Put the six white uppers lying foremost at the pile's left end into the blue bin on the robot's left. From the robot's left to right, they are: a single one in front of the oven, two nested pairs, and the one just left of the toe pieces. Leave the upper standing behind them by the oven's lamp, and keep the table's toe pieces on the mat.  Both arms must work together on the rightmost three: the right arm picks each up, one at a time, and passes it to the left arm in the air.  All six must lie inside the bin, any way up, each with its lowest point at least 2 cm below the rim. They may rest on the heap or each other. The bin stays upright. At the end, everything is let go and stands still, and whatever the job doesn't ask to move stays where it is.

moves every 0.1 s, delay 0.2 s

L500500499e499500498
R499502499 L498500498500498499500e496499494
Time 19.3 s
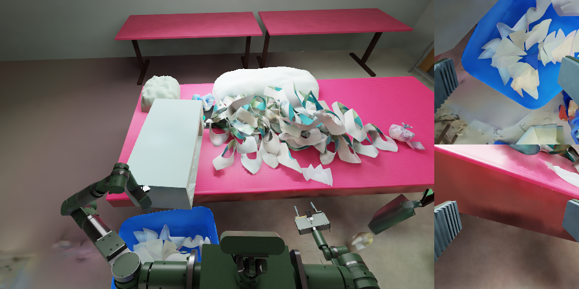C550 R619781376500534594594469511086e642780230 L411725353499600500573500431086e346700338

R499502499 L497500496499496497500e491499487
L496501494497495495500e486498480
L495501493497493493500e483496472
L494500491497491492500e480494466
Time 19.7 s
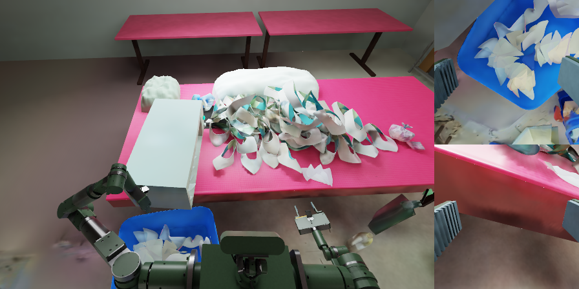C550 R619781376500534594594469511086e642780230 L410726351506600496577493436086e341699330

L493498490497489492500e480491461
L492496491498487491500e480487455
L492494492498486491500e481483449
L491491494499485491500e484476446
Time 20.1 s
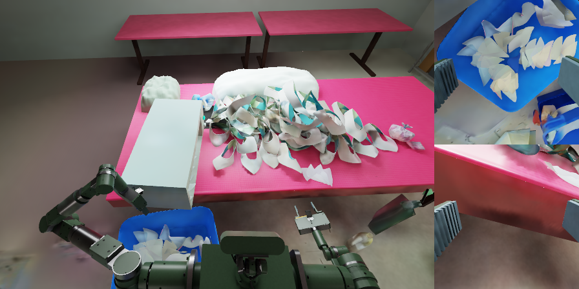C550 R619781376500534594594469511086e642780230 L408725347518598494584481449086e334696316

L492487496500484491500e488472442
L491483499501482492500e493465441
L490479503504482493500e499459440
L490475507506482494500e506453441
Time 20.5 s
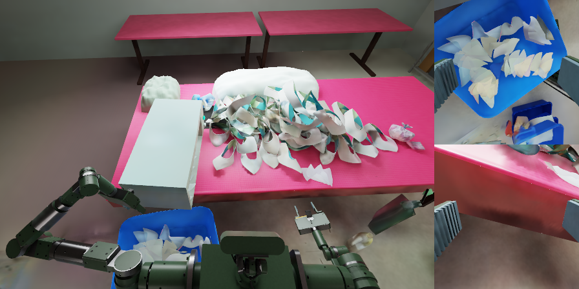C550 R619781376500534594594469511086e642780230 L405720345533594499590468471086e329684292

L490468512508482496500e514448444
L490469515507482499500e522442451
L492466519509484500500e530438455
L493462523511485502500e539435460
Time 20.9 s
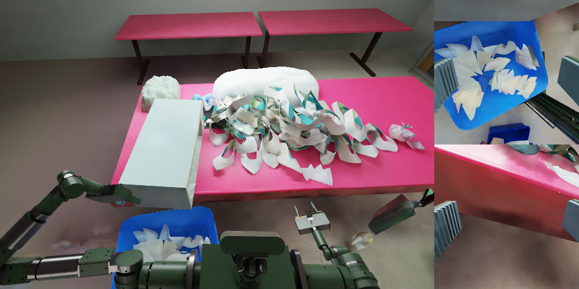C550 R619781376500534594594469511086e642780230 L401705352538590521593463494086e336659267

L497461526512486505500e547435468
L501460529513488507500e554436477
L506460532513490508500e561438485
L512461535513493510500e566442494
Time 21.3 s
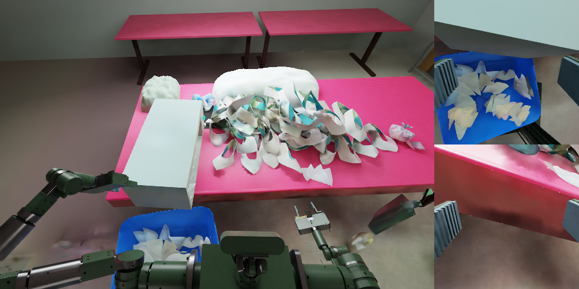C550 R619781376500534594594469511086e642780230 L401690362528586542594467505086e353635256

L518464537513495511500e571446502
L524469538512497512500e573454508
L530474539511499513500e574460515
L536481539510501512500e574468519
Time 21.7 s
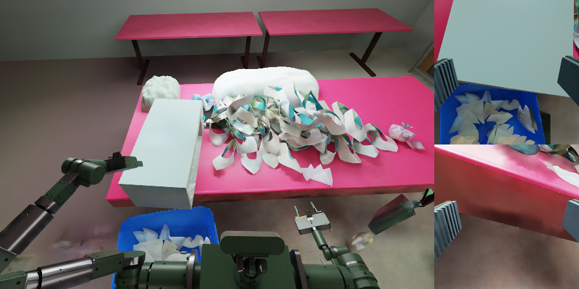C550 R619781376500534594594469511086e642780230 L411674381509578562598482507086e386611256

L540487537509502512500e573475521
L542494535508503512500e570483523
L544500533507505511500e567489524
L545505530506506511500e562495523
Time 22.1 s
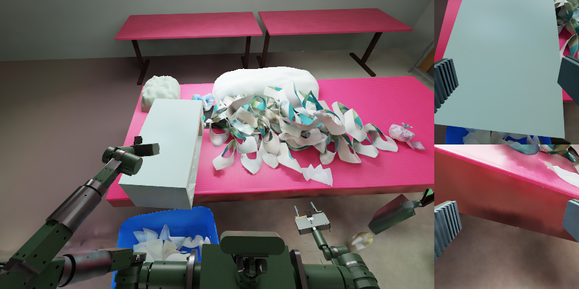C550 R619781376500534594594469511086e642780230 L427669395501570571600496503086e412601263

L543510527505506510500e556499523
L540513523504506508500e550503520
L535514519504505507500e543505517
L530514514503505506500e535506514
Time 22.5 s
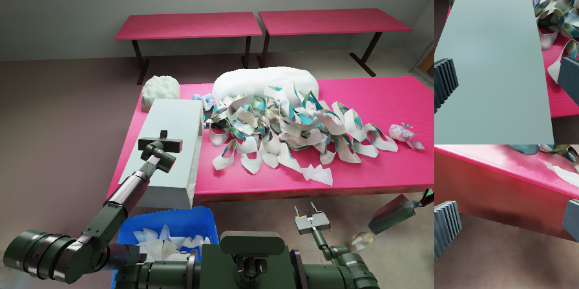C550 R619781376500534594594469511086e642780230 L446673407498564577599509494086e436599272

L523512510502504505500e527506511
L516508507501503503500e519505507
L509504504501502502500e511503504
L503500501e504501500
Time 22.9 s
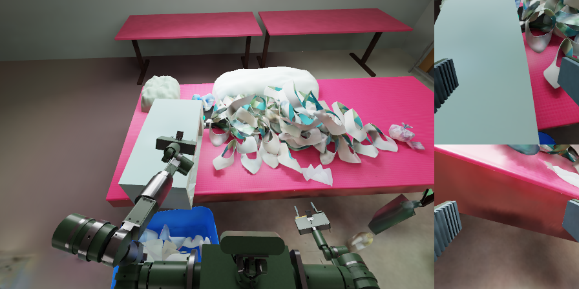C550 R619781376500534594594469511086e642780230 L458679412499562579598516488086e449601278

L500498500
L499498499
L499498499
L499497500
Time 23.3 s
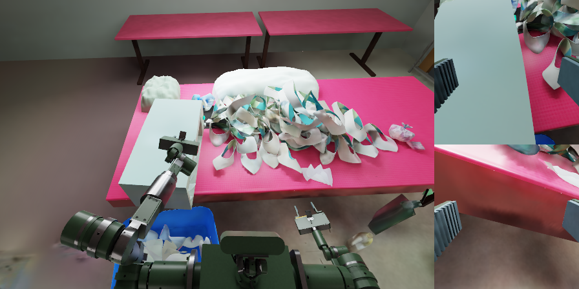C550 R619781376500534594594469511086e642780230 L458679412499561579598517488086e451602280

L499497500
hold
L502501502499500501500e500500503
L508507509498502501500e499500514
L515515518497503501500e498501527
L523523526496504502500e498503540
L530532532494506502500e498507552
L535540536493507502500e497512561
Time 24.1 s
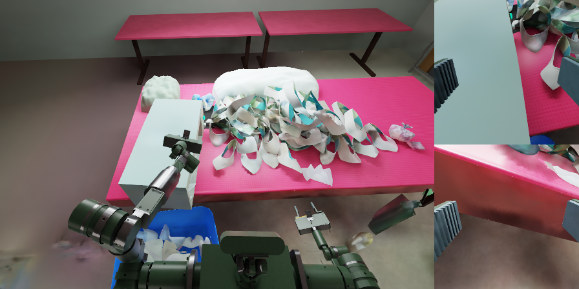C550 R619781376500534594594469511086e642780230 L465684419501564577597518484086e450603290

L540547538494507501500e496519567
L544553538494507500500e496526570
L548559538494507498500e496534573
L548563535494506496500e496542572
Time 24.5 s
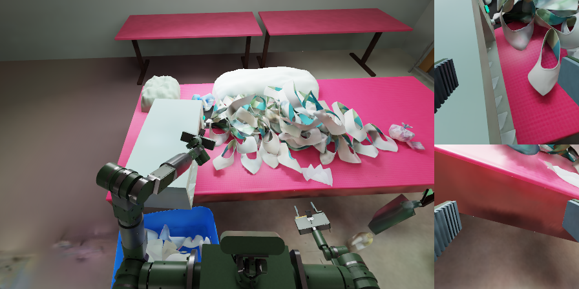C550 R619781376500534594594469511086e642780230 L485706437509571569594517471086e450613321

L546565532494505496500e496548568
L542566528495503495500e496554562
L538563524496502494500e496556554
L533562519496501494500e496557547
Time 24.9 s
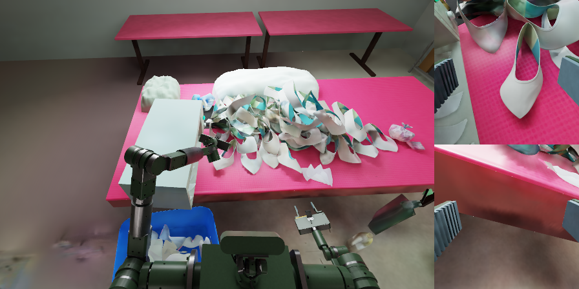C550 R619781376500534594594469511086e642780230 L505733450519575563593507464086e448633347

L528556516497499493500e496555539
L522549512497499494500e497549530
L515540509498499496500e498541522
L510530506499499497500e498531515
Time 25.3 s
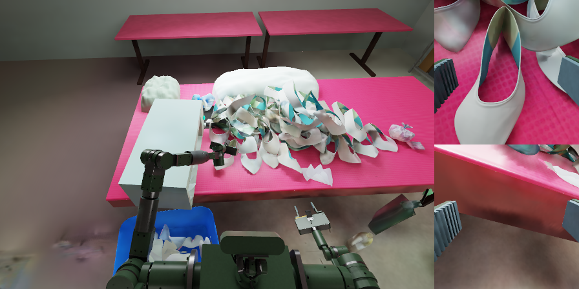C550 R619781376500534594594469511086e642780230 L516752456525576560593497464086e447651362

L505518503499499498500e499519508
L501507502e500507503
hold
hold
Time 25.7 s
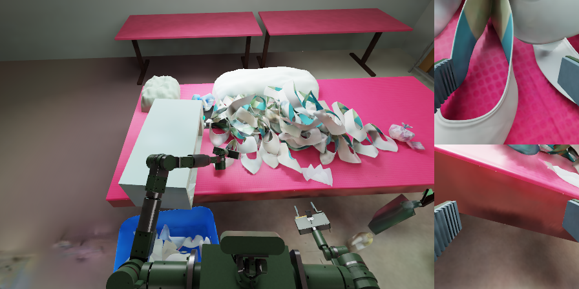C550 R619781376500534594594469511086e642780230 L519762457527576559594494466086e447661367

hold
hold
L502503504500500500460
L505507507499500499460
L504508505499499499470
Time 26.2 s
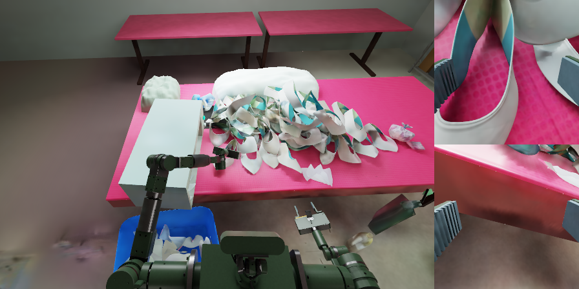C550 R619781376500534594594469511086e642780230 L519761459527576560594494466070e447663367

L503509505500499500488
L505510507500500500495
L505510508
L504511507
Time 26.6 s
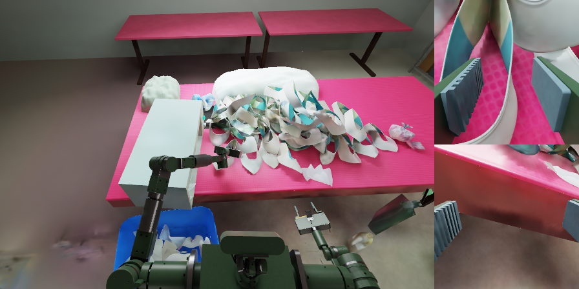C550 R619781376500534594594469511086e642780230 L521764462527576560594493467041e448668369

L504511508
L504511508
L504511507
L504512507
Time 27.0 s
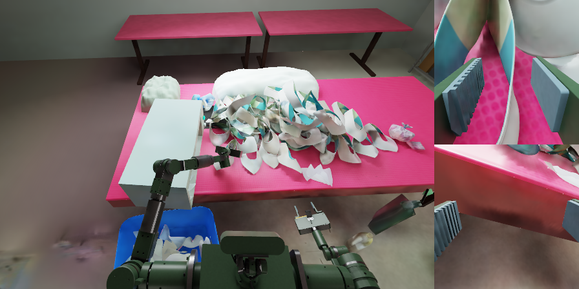C550 R619781376500534594594469511086e642780230 L523769466527576560594493467040e450676370

L502508504
L500503501499499500460
L500500500500500500460
L500500500500500500476
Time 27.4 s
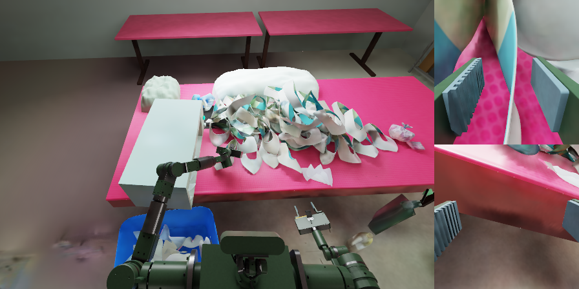C550 R619781376500534594594469511086e642780230 L524772467526576559594493468023e451680371

L500500500500500500494
hold
hold
hold
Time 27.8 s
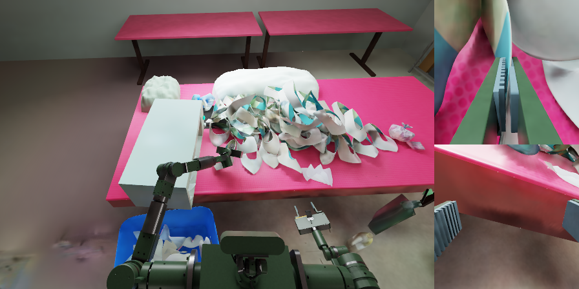C550 R619781376500534594594469511086e642780230 L524772467527576559594493467003e451678371

hold
L496490491499499499498
L493480481
L493472473498499498498
L493468467497498496498
L493467465497498495498
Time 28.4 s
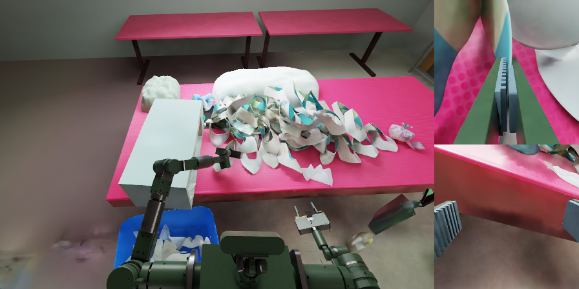C550 R619781376500534594594469511086e642780230 L522766459527578557595490469002e448668368

L494467463497498495498
L494467462497497495498
L495466459496497495498e478462481
L495467459496497494498e475466481
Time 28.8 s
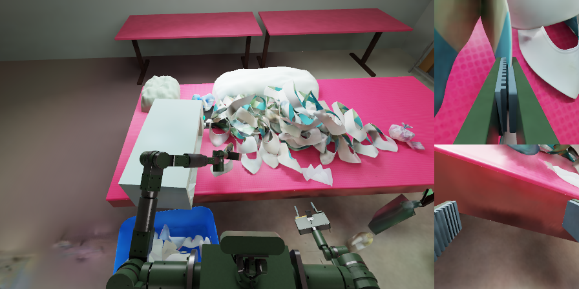C550 R619781376500534594594469511086e642780230 L519751440531579553595479475002e440647361

L495468458495497494498
L496468457495497494498
L495468458496496493498
L496469458496497494498
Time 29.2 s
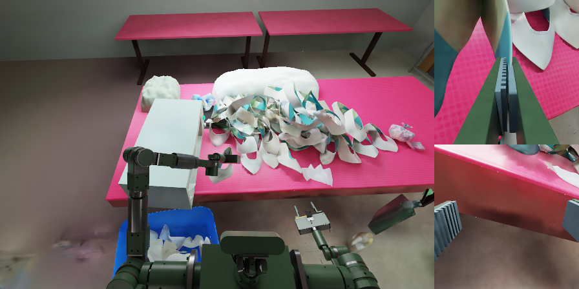C550 R619781376500534594594469511086e642780230 L517740423535580549594470482002e431635353

L496468458495497494498
L495468458495496494498
L495468457495496493498
L496469458495497493498
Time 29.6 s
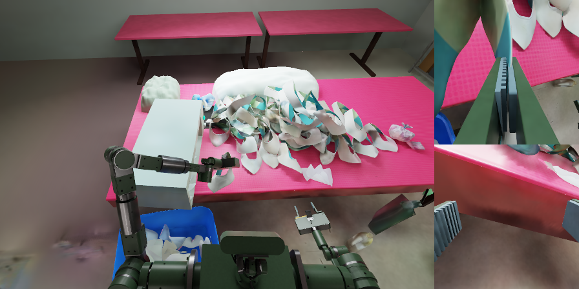C550 R619781376500534594594469511086e642780230 L514727404540580545591460490002e421624342

L496471460496497494498
L496471461496497494498
L496471462496497494498
L497475467496497495498
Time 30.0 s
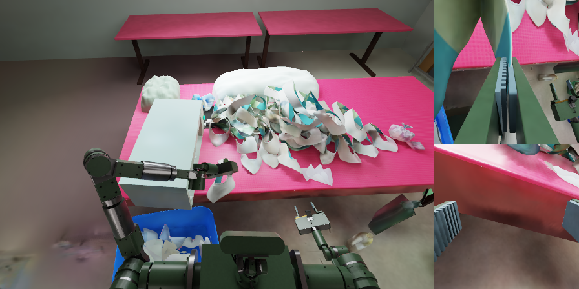C550 R619781376500534594594469511086e642780230 L512714386546579541587451498002e411617332

L497479471497498496498
L499489485
L500496497
hold
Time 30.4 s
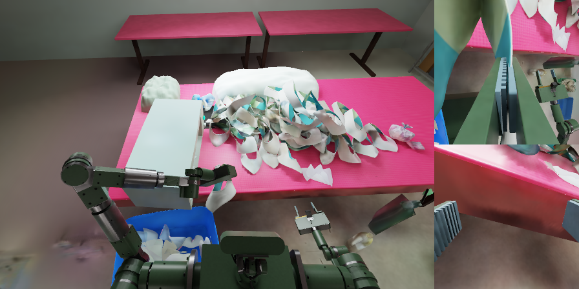C550 R619781376500534594594469511086e642780230 L511705375549578539584446503002e403614326

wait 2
L496509499498499501498e498504506
L486533494493498502498e490516522
L475561485488498502498e479533539
L466580473483498502498e471550550
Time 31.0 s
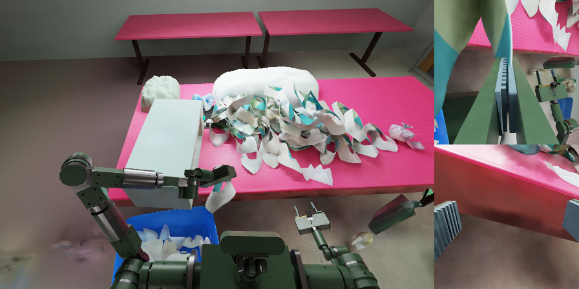C550 R619781376500534594594469511086e642780230 L509711374547580536585447506002e400619330

L464587459480498502498e467564553
L466586446479498501498e465574549
L470574438480498500498e467576539
L477556439483498498498e471569526
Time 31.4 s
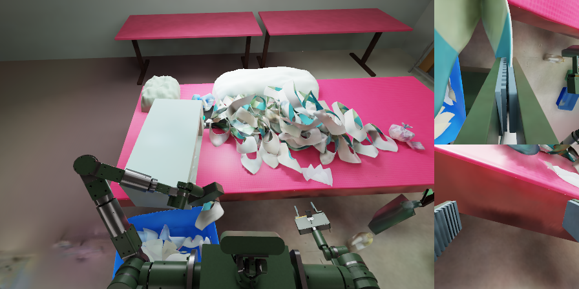C550 R619781376500534594594469511086e642780230 L492750354543589511586455525002e387645350

L484538449487498497498e477556515
L491520468492499498498e486535507
L497507488e496513503
L500502498
